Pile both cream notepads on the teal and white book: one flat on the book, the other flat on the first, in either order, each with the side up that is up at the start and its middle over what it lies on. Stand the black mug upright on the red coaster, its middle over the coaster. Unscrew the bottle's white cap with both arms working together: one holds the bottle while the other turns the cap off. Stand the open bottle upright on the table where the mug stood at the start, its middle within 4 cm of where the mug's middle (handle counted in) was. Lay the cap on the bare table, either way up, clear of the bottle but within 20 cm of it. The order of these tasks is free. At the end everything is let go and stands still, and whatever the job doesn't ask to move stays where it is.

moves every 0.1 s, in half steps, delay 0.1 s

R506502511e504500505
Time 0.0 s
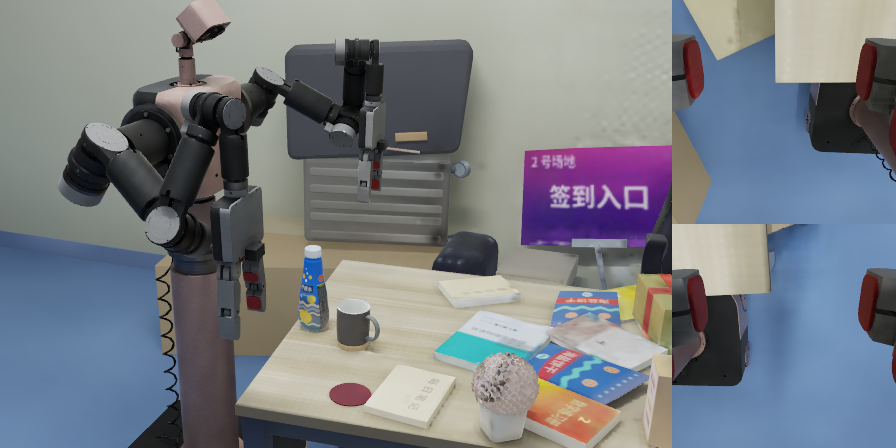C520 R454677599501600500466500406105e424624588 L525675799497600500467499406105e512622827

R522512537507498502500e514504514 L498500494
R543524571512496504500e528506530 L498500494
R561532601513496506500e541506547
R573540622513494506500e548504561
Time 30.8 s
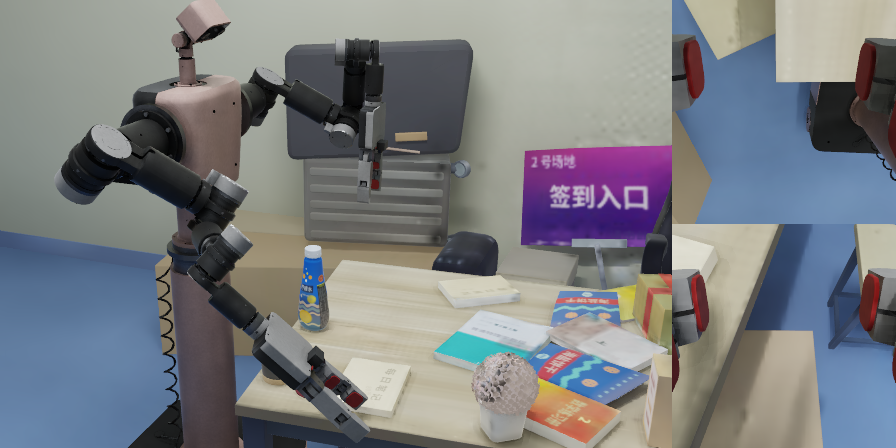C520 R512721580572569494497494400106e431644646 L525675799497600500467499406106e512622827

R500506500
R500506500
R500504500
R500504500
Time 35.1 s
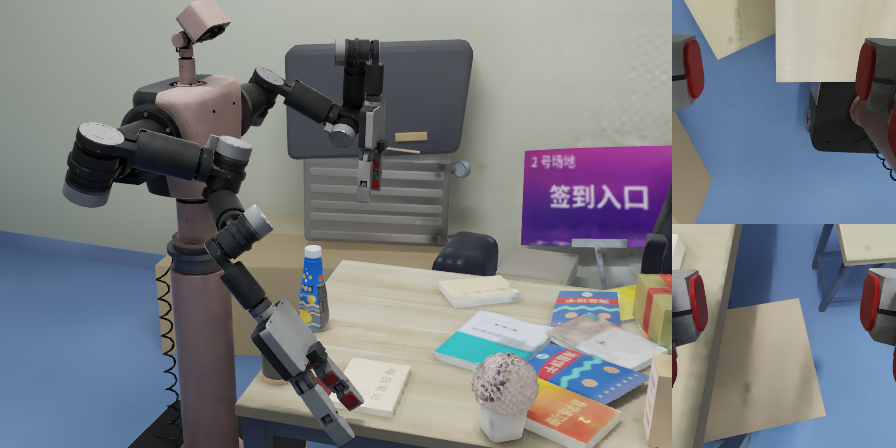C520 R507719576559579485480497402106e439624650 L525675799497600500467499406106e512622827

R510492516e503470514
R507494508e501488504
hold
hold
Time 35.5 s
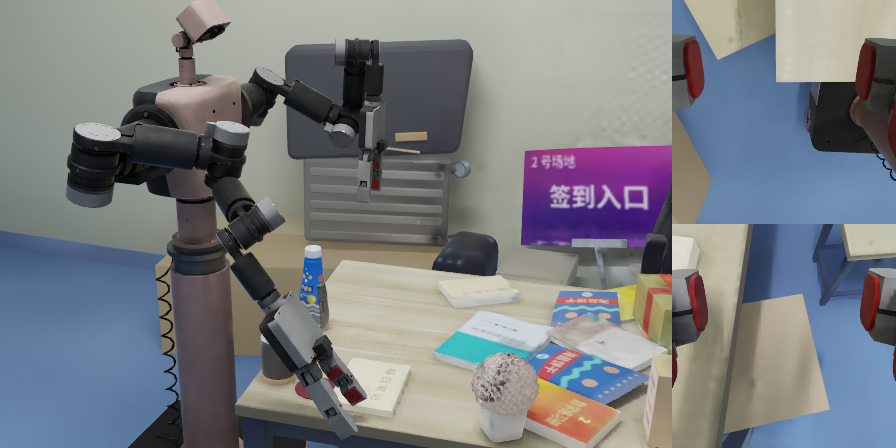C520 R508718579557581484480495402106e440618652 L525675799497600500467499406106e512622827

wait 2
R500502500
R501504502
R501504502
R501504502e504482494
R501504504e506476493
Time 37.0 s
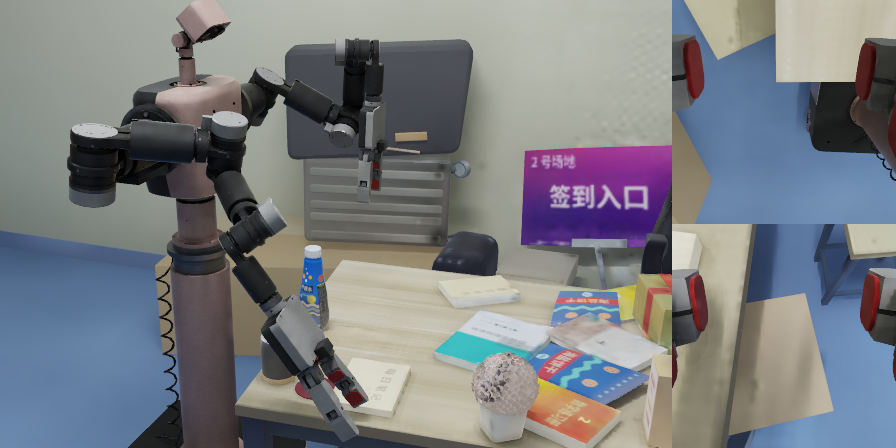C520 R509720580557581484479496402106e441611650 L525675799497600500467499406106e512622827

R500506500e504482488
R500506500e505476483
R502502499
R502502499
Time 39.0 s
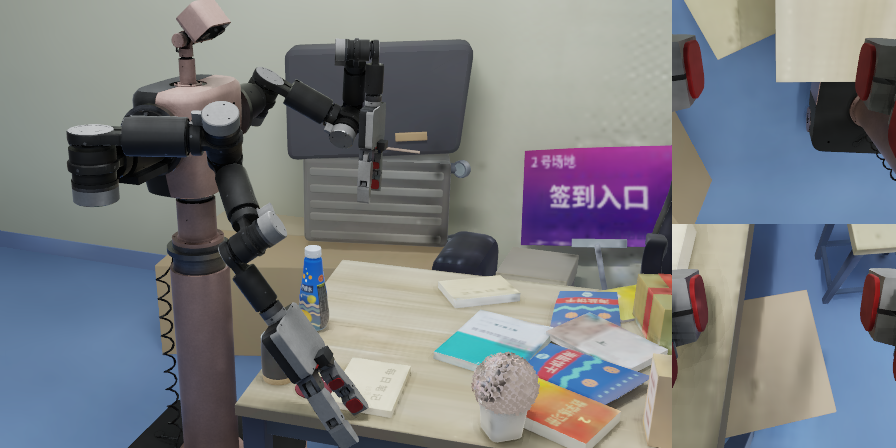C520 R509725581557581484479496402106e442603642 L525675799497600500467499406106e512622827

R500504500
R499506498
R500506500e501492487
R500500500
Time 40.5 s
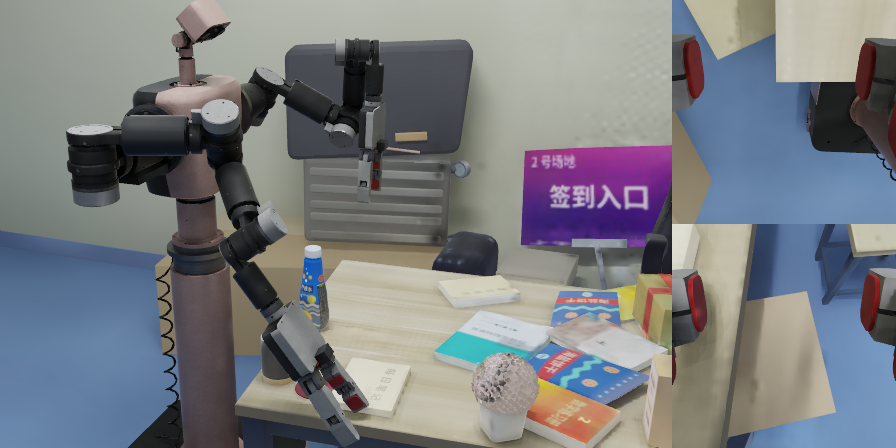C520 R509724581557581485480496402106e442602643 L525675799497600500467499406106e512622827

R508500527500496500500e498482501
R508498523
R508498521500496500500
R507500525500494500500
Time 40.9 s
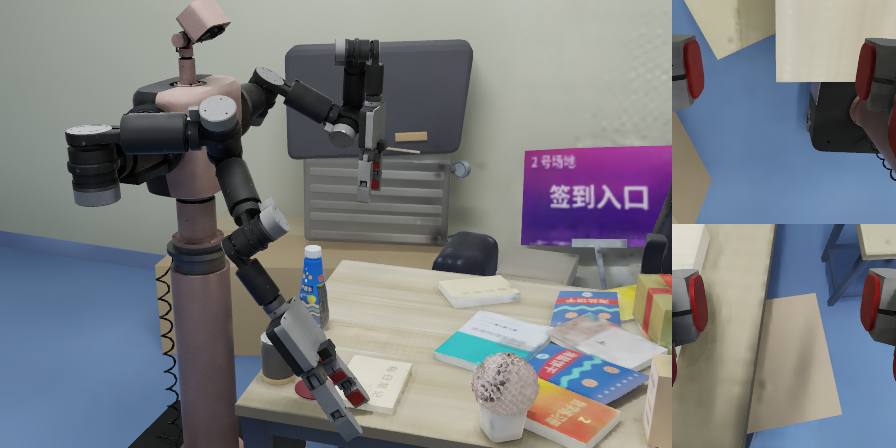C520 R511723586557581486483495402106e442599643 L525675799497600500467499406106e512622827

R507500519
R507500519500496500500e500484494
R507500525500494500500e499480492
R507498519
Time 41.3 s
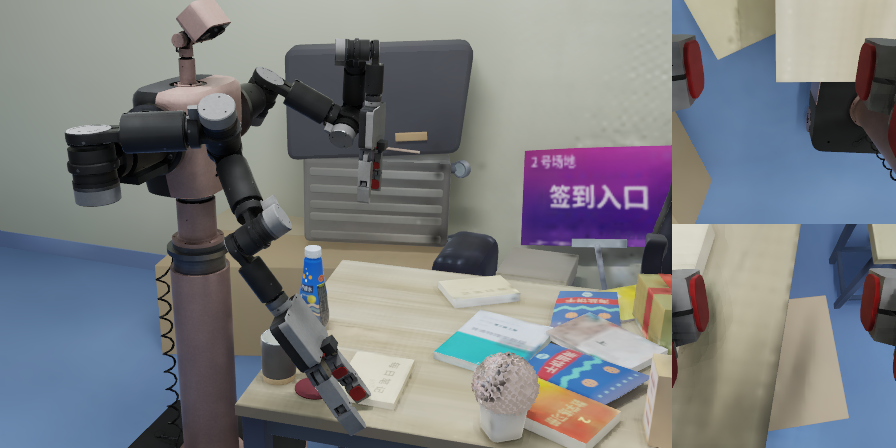C520 R512724591558581488487495401106e442598644 L525675799497600500467499406106e512622827

R508500521500496500500
R508500523500494500500
R507500519e500488494
R506500517500496500500e498484490
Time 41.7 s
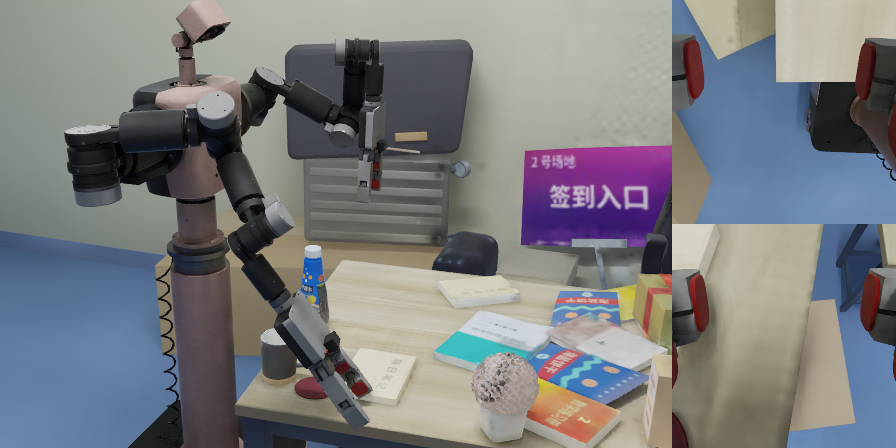C520 R513723595558581490490495401106e442597645 L525675799497600500467499406106e512622827

R507498519
R506498517500496500500
R506500515
R505500513
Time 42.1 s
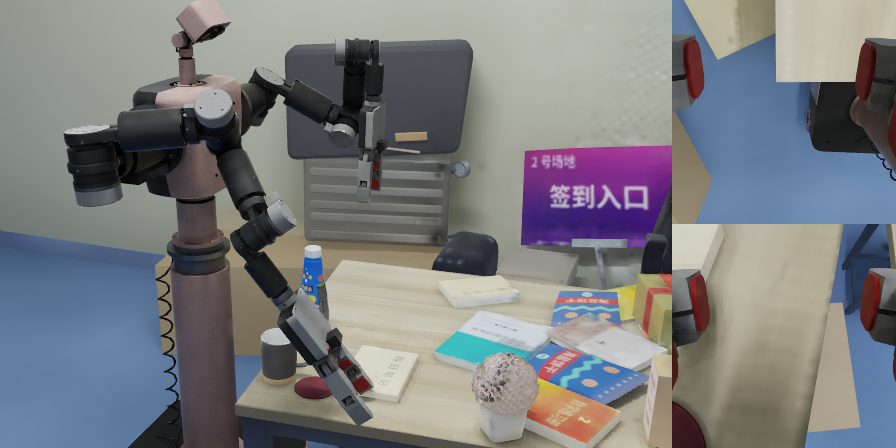C520 R515723598558581491492495400106e441594644 L525675799497600500467499406106e512622827

R503500514500498500500e500488487
R504500511e500486483
R505498507502498499500
R503500509
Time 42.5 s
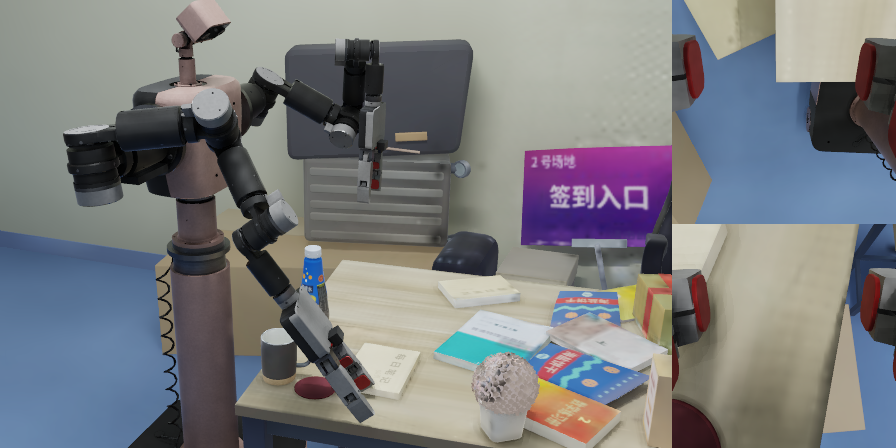C520 R516723601558581493494495400106e441593643 L525675799497600500467499406106e512622827

R503500508
R502500506500498500500
R502500506
R502500506e500490489
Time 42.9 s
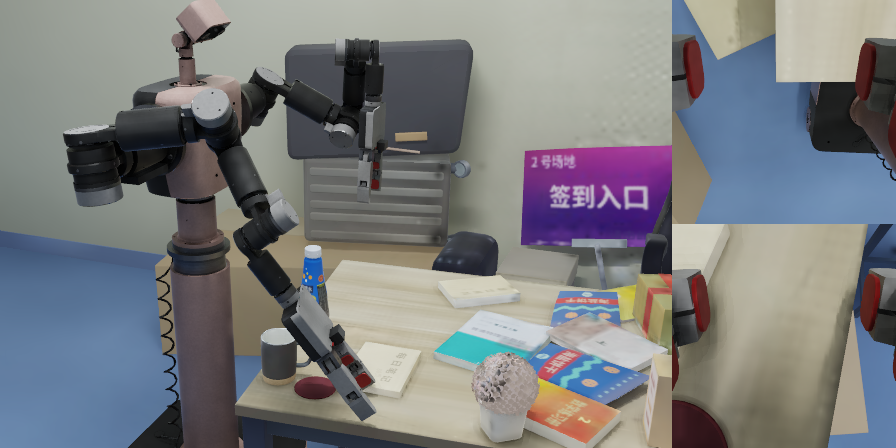C520 R516723602559581494495496400106e441592643 L525675799497600500467499406106e512622827

R502500506e500488487
R503498503500498500500
R501500504
R501500504
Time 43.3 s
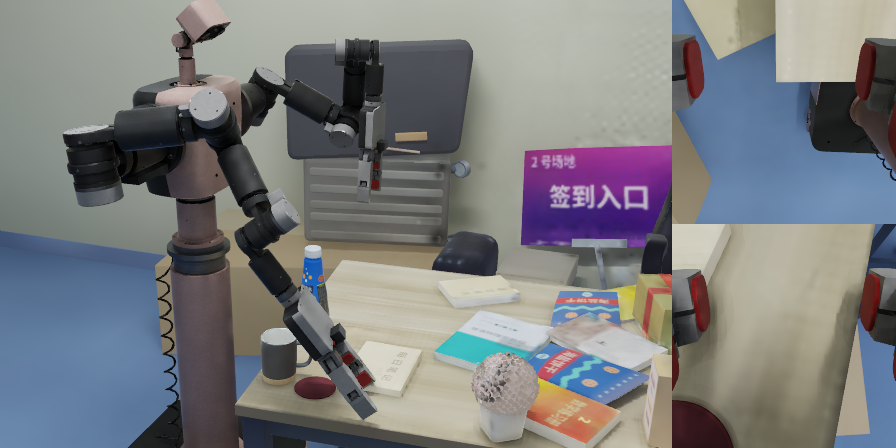C520 R516723604559581494496496400106e441591642 L525675799497600500467499406106e512622827

R502500506
R502500506
R501500504e500492489
R502500506e500492487
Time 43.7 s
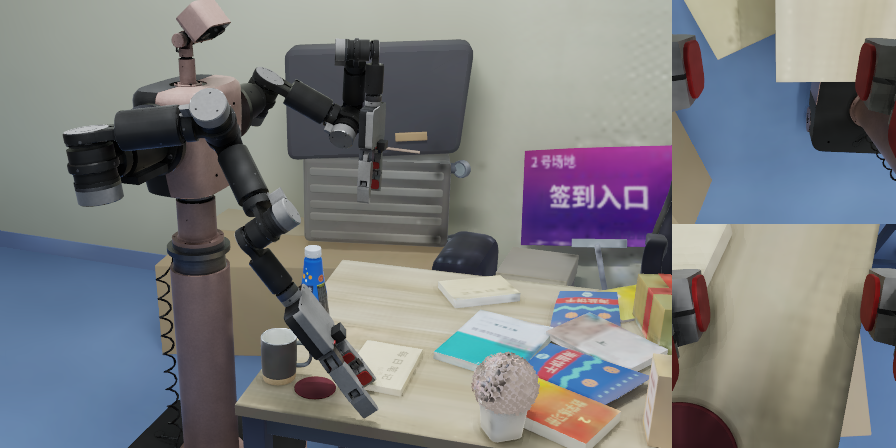C520 R517723605559581494496496400106e441591642 L525675799497600500467499406106e512622827

R502500506500498500500
R501500504
R501500504
R501500504
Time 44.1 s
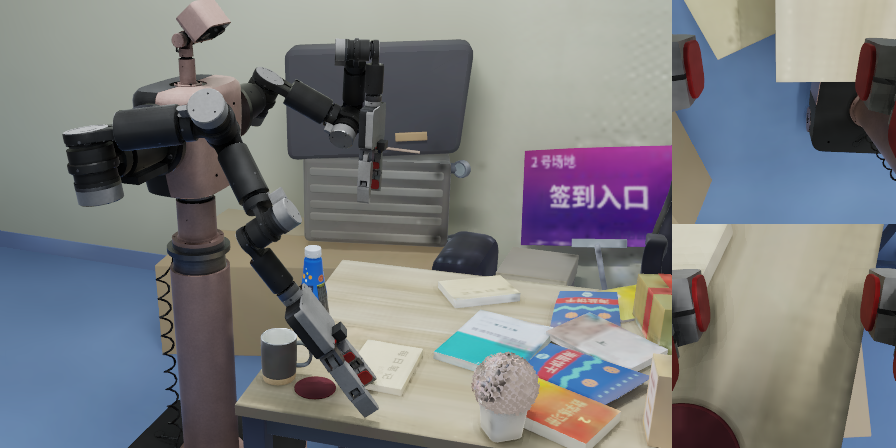C520 R517723605559581495497495400106e441590641 L525675799497600500467499406106e512622827

hold
hold
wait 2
R505500507
R512500515500498500500
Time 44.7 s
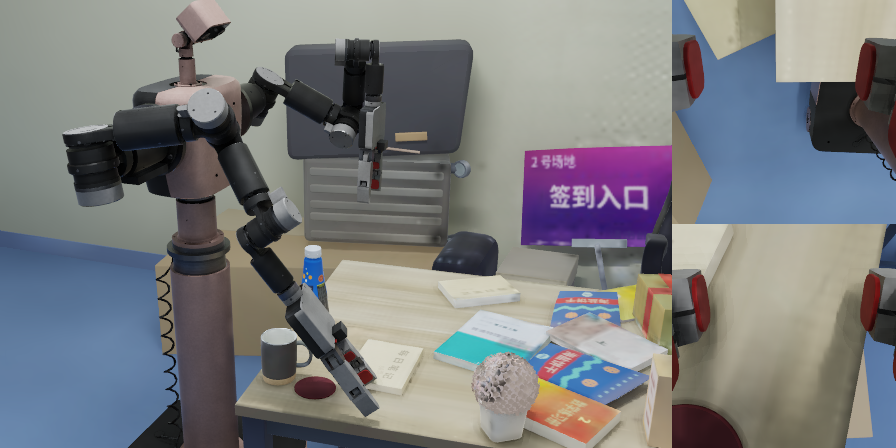C520 R518723606559581495497495400106e441590641 L525675799497600500467499406106e512622827

R513500519500496500500
R511500517500496500500
R510500516500496500500
R511500517499496498500
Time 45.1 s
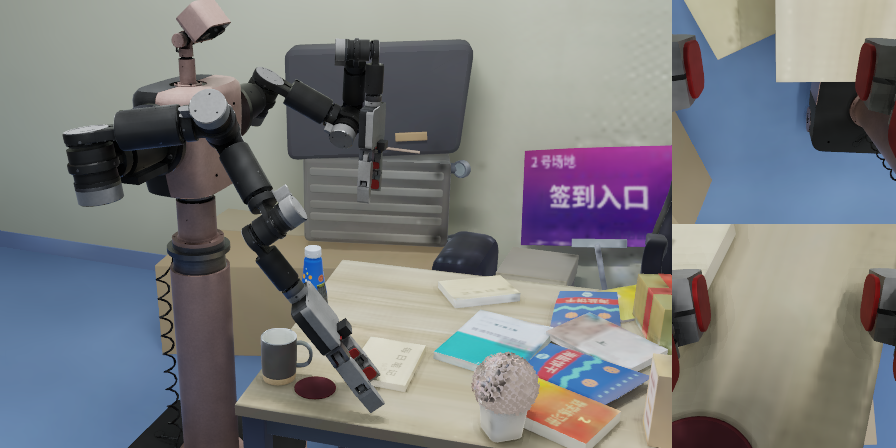C520 R520723610559581496500495400106e441590642 L525675799497600500467499406106e512622827

R511500517499496498500e500496494
R509500518500496500500e501494491
R509498518500496500500
R509498518500496500500
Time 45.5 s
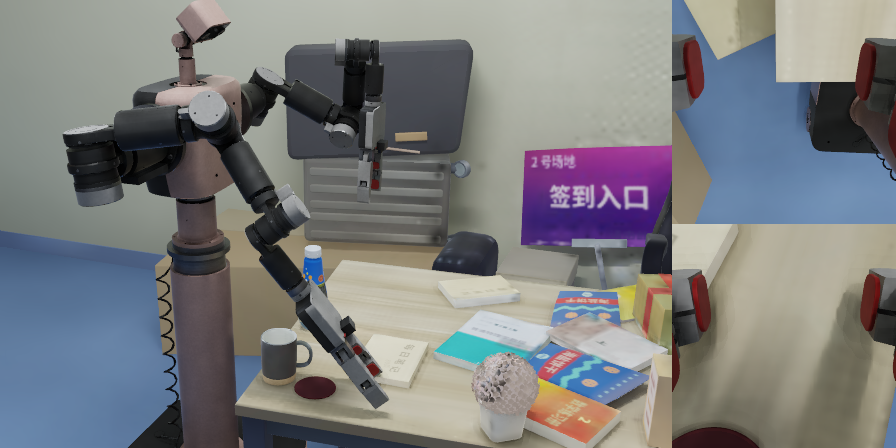C520 R522723613559580498503495400106e441590642 L525675799497600500467499406106e512622827

R511500517502496499500
R509500518501496497500
R504500511
R503500509499498498500
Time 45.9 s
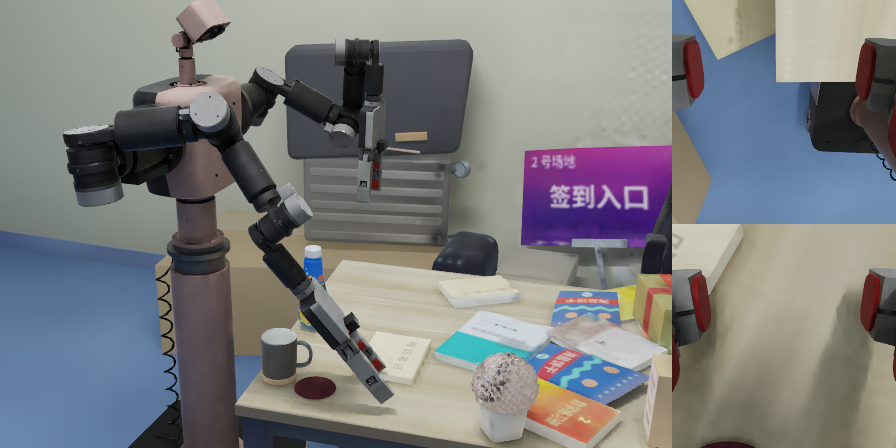C520 R524723617560580500506495400106e441590643 L525675799497600500467499406106e512622827

R505500513499496496500
R504500511e501496487
R503502509501498497500e501496485
R504500511500498496500
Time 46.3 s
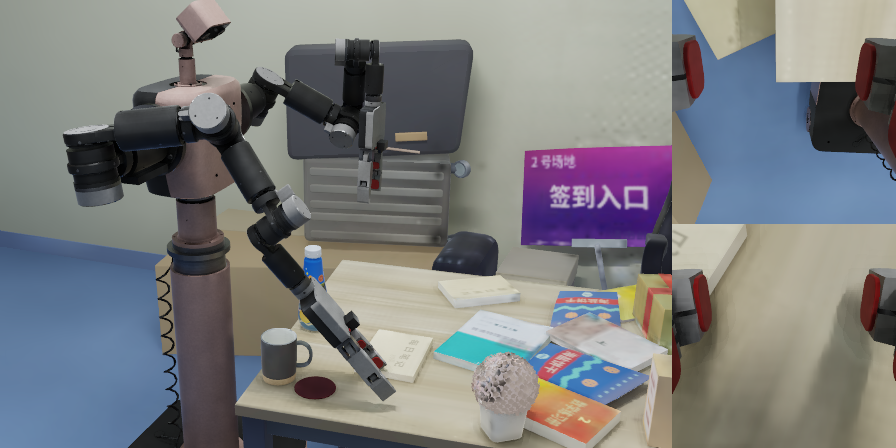C520 R525723620562578501508495400106e441590642 L525675799497600500467499406106e512622827

R503500509500498496500
R503500508
R502500506
R503500508499498498500
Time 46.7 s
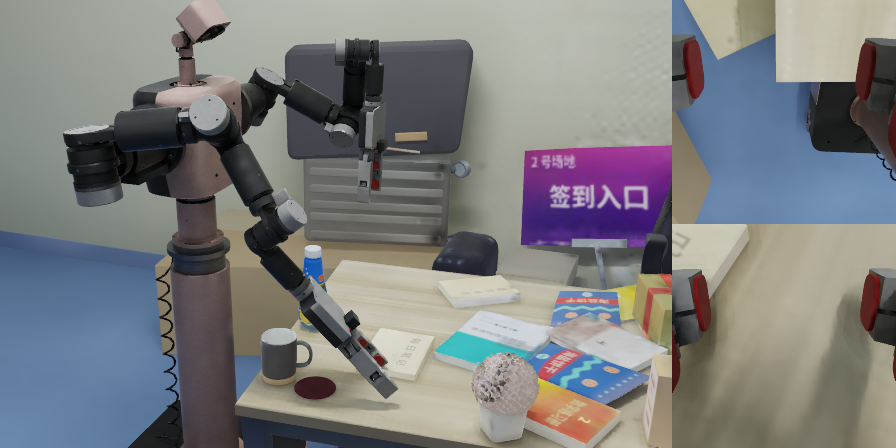C520 R526722621564577502509495401106e441591641 L525675799497600500467499406106e512622827

R503500508500498496500
R502500506
R501502504
R501500504499498498500e501498487
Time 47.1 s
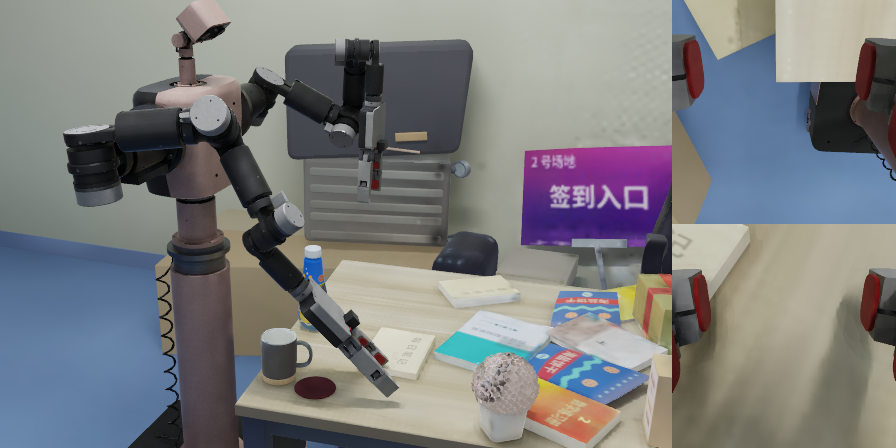C520 R527722623566575503509495401106e442591642 L525675799497600500467499406106e512622827

R500500504e501498487
R500500500
R501500504
R502500506501498497500
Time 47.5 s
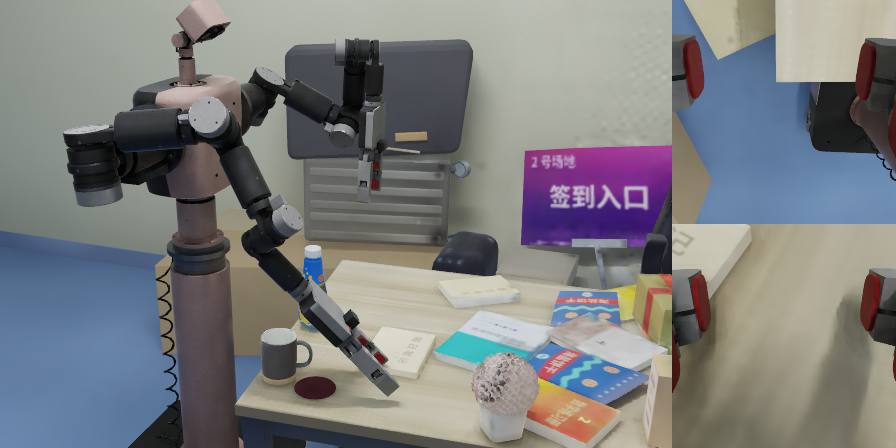C520 R527722624566575503511495401106e442591640 L525675799497600500467499406106e512622827

R502500506
R501502502
R501500504
R501500504499500498500
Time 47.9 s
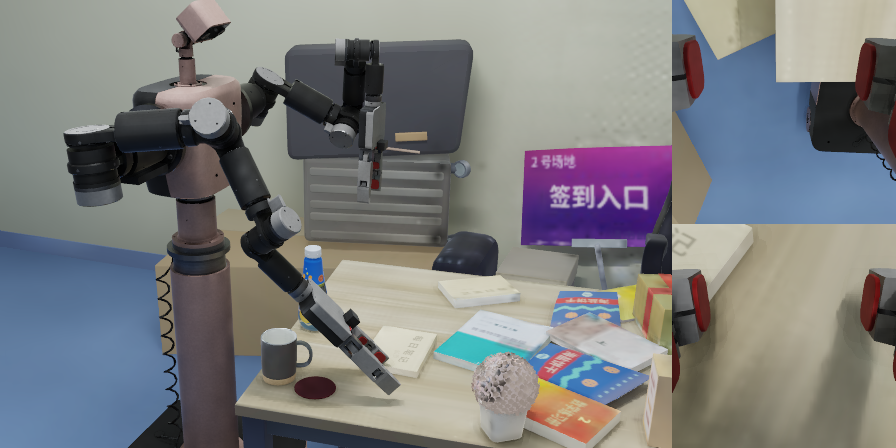C520 R527722625567574504511495401106e442591640 L525675799497600500467499406106e512622827

R501500504
R501500504499498498500
Re500500489
Re500498489
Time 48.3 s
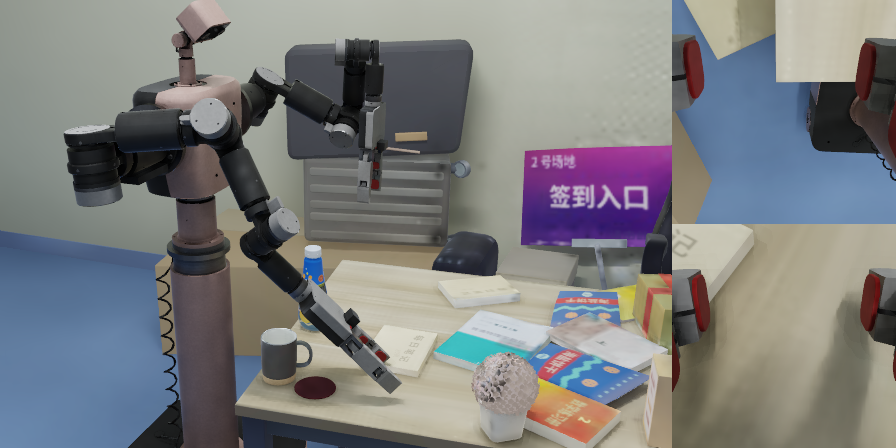C520 R528722626568573504512494401106e442592641 L525675799497600500467499406106e512622827

hold
hold
hold
R501500502501502502500 L500500500500500500460
R501500502500502504500 L500500500500500500460
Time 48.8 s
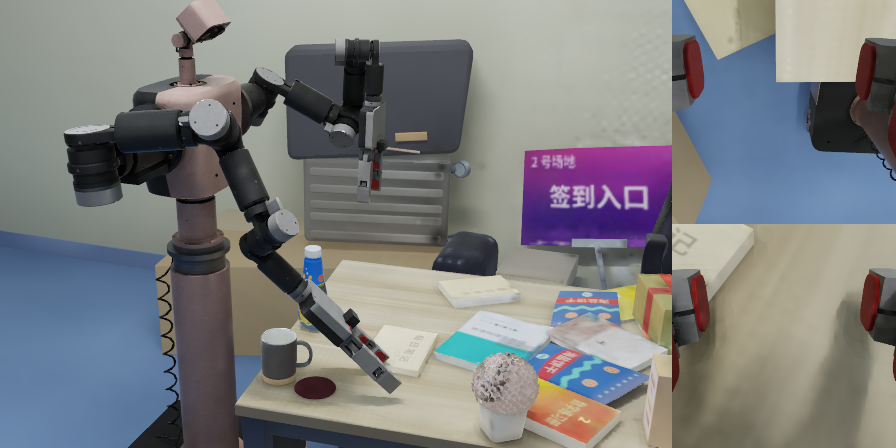C520 R528723626568573504512495401106e442592640 L525675799497600500467499406089e512622827

R507500512500498500500 L500500500500500500460e502482529
R510498522500498496500 L500500500500500500460e502476540
R500494506 L501498508502500499486
R495488491 L500500500500500500491
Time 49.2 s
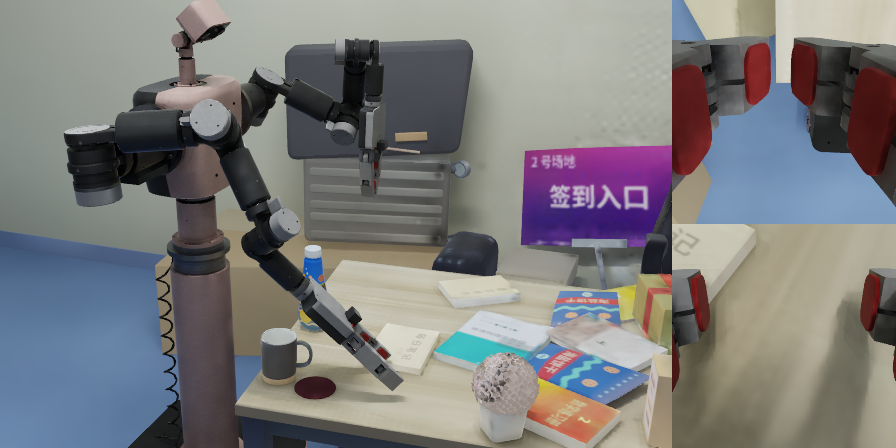C520 R529722629569573505513495401106e442591641 L525675800497600500467499406017e512620831

R495488487
R497488492500500500460 Le500474536
R499486496500500500460 Le499472537
R497486497501502502460 L500500506
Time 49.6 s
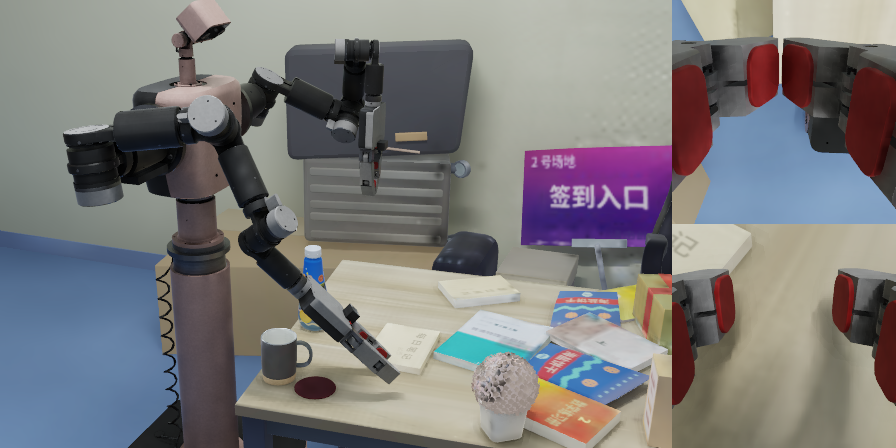C520 R528719627569572505513494401069e441590640 L525675799497600500467499406011e512618833

R497486497501502502460
R499486498501500502491
R499488498501500502493
R499492498498502501506
